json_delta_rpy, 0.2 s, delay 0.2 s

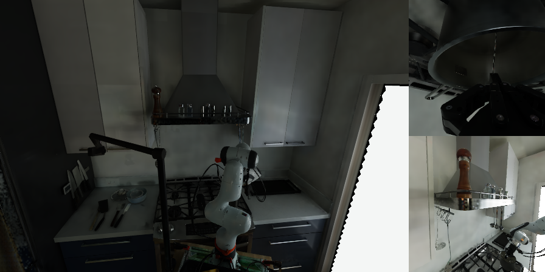R 537 34 149, 10 68 -72, -98 18 4, 2. Camera -803 -41 1051, 94 20 -29, 21 -98 1

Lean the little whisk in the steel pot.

{"arm": {"position": {"x": 0.1, "y": -0.1, "z": -1.8}, "rotation": {"roll": 0.2, "pitch": 0.2, "yaw": 0.2}, "grip": 0.26}}
